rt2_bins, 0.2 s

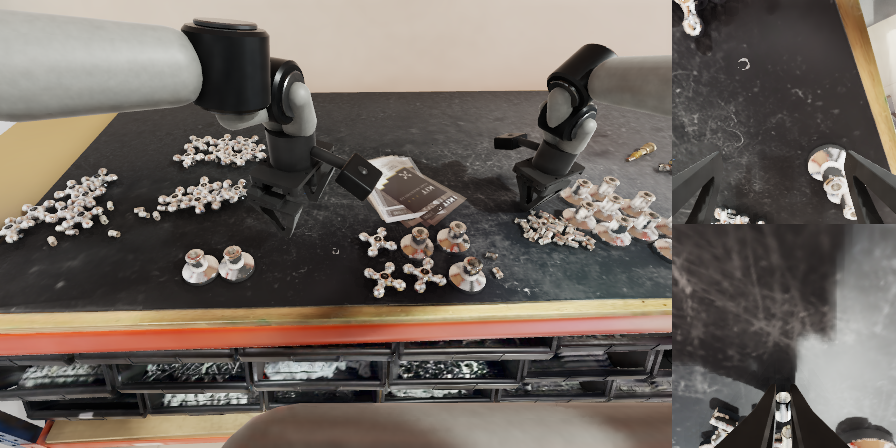R 537 -311 14, 0 -1 -100, 44 -90 1, 9. L 412 108 114, 0 -1 -100, -90 43 0, 77. Base. Camera 68 58 439, 70 0 -71, 0 -100 0

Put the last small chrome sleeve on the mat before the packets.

0 125 131 134 129 132 128 255 128 128 128 128 128 128 35 128 128 128
